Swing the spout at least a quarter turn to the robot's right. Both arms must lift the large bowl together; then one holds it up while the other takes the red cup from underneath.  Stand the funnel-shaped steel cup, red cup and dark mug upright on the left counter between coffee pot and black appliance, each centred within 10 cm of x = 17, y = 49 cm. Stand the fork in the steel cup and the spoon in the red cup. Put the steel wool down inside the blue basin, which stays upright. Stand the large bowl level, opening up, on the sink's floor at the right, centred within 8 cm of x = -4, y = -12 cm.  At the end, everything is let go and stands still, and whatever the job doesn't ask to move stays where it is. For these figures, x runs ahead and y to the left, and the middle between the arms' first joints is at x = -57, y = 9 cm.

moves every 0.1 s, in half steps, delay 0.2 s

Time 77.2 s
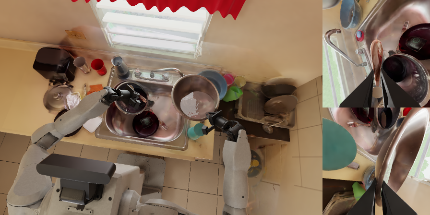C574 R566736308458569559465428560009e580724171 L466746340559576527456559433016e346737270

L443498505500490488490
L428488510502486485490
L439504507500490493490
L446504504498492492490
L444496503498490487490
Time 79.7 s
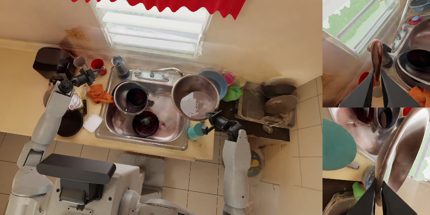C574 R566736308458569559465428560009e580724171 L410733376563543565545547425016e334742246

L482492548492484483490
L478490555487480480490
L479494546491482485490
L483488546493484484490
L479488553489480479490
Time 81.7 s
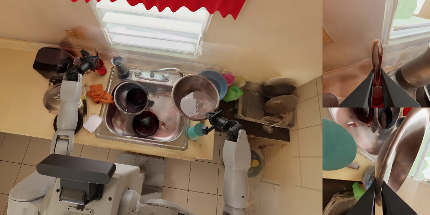C574 R566736308458569559465428560009e580724171 L396752411545537581588499452016e367752260

L504530498
L504528498
L504524498
L503520499
L501520498
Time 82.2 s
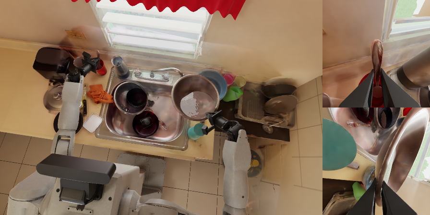C574 R566736308458569559465428560009e580724171 L396757411545537581588499452016e367752259

L501520498
L504518498
L504514498499500502519
L504508498499500502519
L504506498500500500517
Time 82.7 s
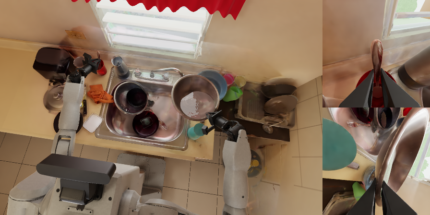C574 R566736308458569559465428560009e580724171 L396760411545537581588499452016e368753259

L504506498
L504506498
L501506498
L501504498
hold
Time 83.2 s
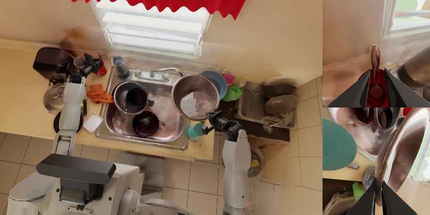C574 R566736308458569559465428560009e580724171 L396761411545537581588499452033e368753259

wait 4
L494492491
L488486481
L480472460499502502500
L470464446501502503500
L476460436505508508510
L489468430506514513510
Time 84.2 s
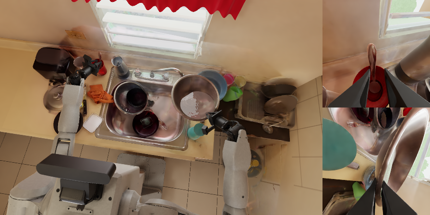C574 R566736308458569559465428560009e580724171 L396758406545537581587500451033e366754255

L512486432507522519506
L529496438510526522500
L540502443513528525500
L539502444512528526500
L538500446512530526500
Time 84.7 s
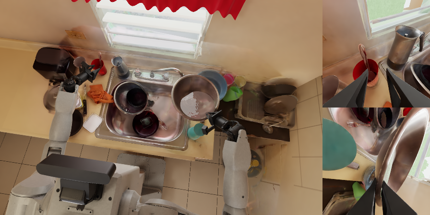C574 R566736308458569559465428560009e580724171 L398752391553538576577514438041e353753244

L537498448512530526500
L535496447515530526500
L538498446515530526500
L539502444512528526500
L540500447512528526500
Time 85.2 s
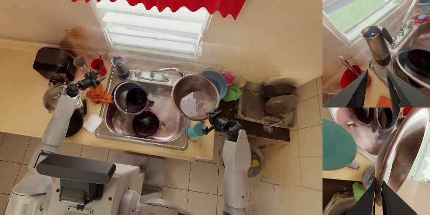C574 R566736308458569559465428560009e580724171 L409753377563542565554537424041e342749240

L540496447513530525500
L539496449513530525500
L538496450515530526500
L540494450515530526500
L541490453515530526500
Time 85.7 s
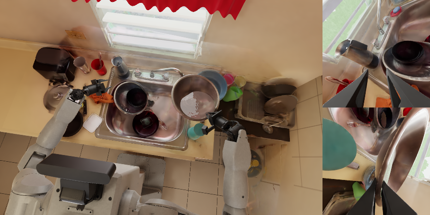C574 R566736308458569559465428560009e580724171 L421754363568551553523553419041e332743240

L541490453513528525500
L541490453514528523500
L541490453516530524500
L542494451515530526500
L541490453515530526500
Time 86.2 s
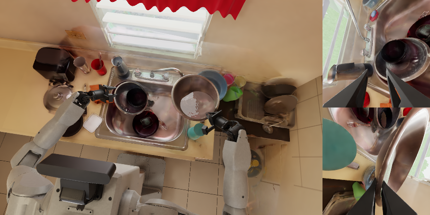C574 R566736308458569559465428560009e580724171 L432755349569560541490564424041e327738243

L546492456514528523500
L551496459512526522500
L534496479506516513500
L542500486503512511500
L551510487503512514500
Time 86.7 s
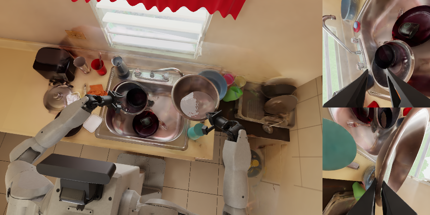C574 R566736308458569559465428560009e580724171 L443757336564571531459565436041e327736250

L558514482502514515500
L566514484500512512500
L565516491499508513500
L567520494499508513500
L551508494499506509500
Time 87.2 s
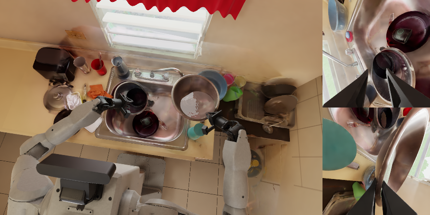C574 R566736308458569559465428560009e580724171 L455761331558578524444559442041e336739257

L550510496499506509500
L554518493499508513500
L566526492498510515500
L556510490500508507500
L553508495500506507500
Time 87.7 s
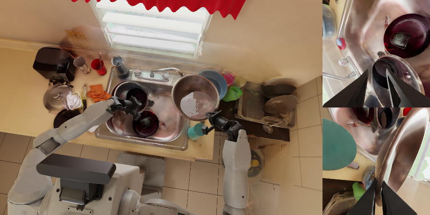C574 R566736308458569559465428560009e580724171 L468768328549585518433550445041e349742264

L553518495499506513500
L565526491498508515500
L558510489497508508500
L555510491499508509500
L554520493499508513500
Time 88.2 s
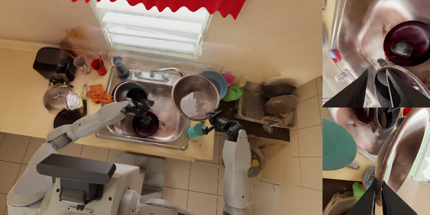C574 R566736308458569559465428560009e580724171 L482774323542590513425542450041e363744270

L563526494499508516500e579504521
L557512488497506508500e563506513
L554516489499508509500
L548532490498510515500
L553542495498510518500
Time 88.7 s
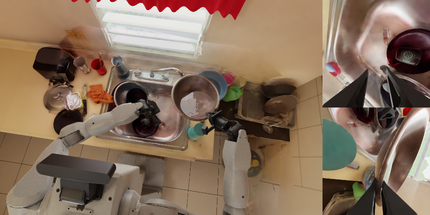C574 R566736308458569559465428560009e580724171 L495779320533594509418534454041e378746274

L552544492498510515500
L542554493498512515500
L529558499498510515500
L515566502497508517500
L510568504498510515500
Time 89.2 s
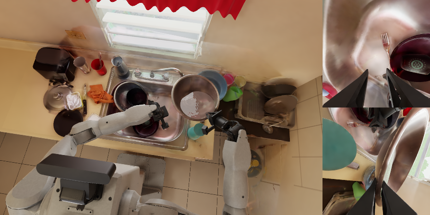C574 R566736308458569559465428560009e580724171 L505792317521598504410521462041e392745277

L507566504498510515500e537490509
L505546503498506511500e527490510
L506536506499504509500
L506530509500504507500
L507532507500504507500
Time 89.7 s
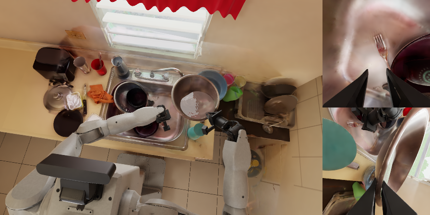C574 R566736308458569559465428560009e580724171 L506808316508600501405508469041e401744278

L505528503499504506500
L503522502
L503516502500502504500
L501512503
L502512504501502503500
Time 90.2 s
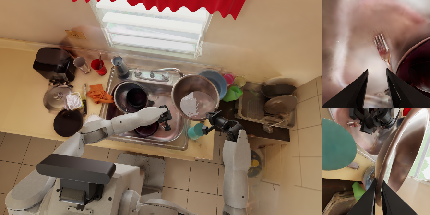C574 R566736308458569559465428560009e580724171 L507815317504600500404503472041e406744277

L502512504501502503500
L500514504500502504500
L501510503
L502502504
L502498504
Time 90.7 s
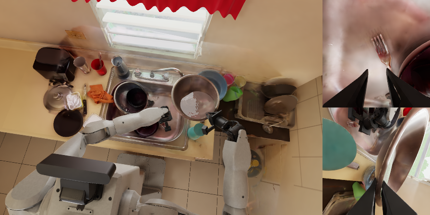C574 R566736308458569559465428560009e580724171 L507819316501600499404500474041e408744277

L501496506
L500496504
L501498503
hold
hold
hold
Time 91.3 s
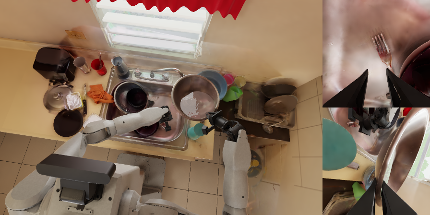C574 R566736308458569559465428560009e580724171 L508819317501600499404500474041e409743277

L496500500
L494500499
L488500497
L483500497
L477502495
L475504494
L478504494
L480504495
L483502494
